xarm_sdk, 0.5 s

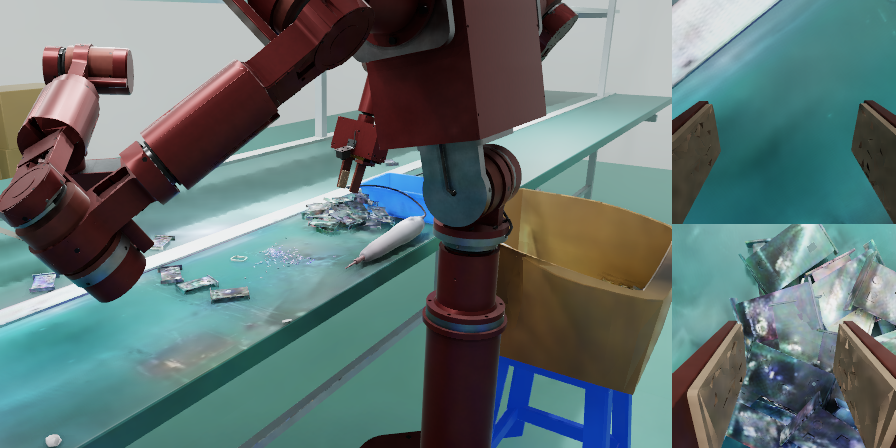R 308 -178 98, 12 28 -95, 95 -30 4, 36. L 380 432 113, 22 -16 -96, -59 -80 0, 55. Camera -444 939 440, 55 -78 -31, -82 -58 0
right.set_servo_cartesian([307.9, -177.8, 98.3, 177.7, -17.4, 73.3])
right.set_gripper_position(410)
left.set_servo_cartesian([379.8, 431.6, 112.7, -179.8, -15.5, -36.5])
left.set_gripper_position(626)

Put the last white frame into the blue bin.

right.set_servo_cartesian([340.1, -21.1, 74.6, 177.9, -25.1, 53.1])
right.set_gripper_position(386)
left.set_servo_cartesian([379.8, 431.6, 112.8, -179.8, -15.5, -36.5])
left.set_gripper_position(630)
